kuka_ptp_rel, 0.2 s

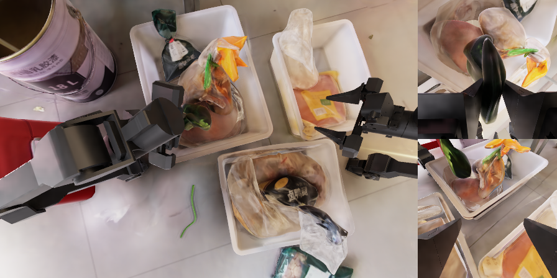R joints 0 71 75 -44 0 -1, 152 -128 287, 32 69 -65, 91 -41 1, 86. L joints -20 63 83 -77 -12 -137, 129 247 293, 41 -41 -82, 85 -16 50, 19. Camera 38 197 723, 11 -4 -99, 0 -100 4

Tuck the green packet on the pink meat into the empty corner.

L: PTP_REL {A1 1.32, A2 -1.00, A3 1.18, A4 -0.67, A5 1.33, A6 1.98}
L: GRIP(0.0)
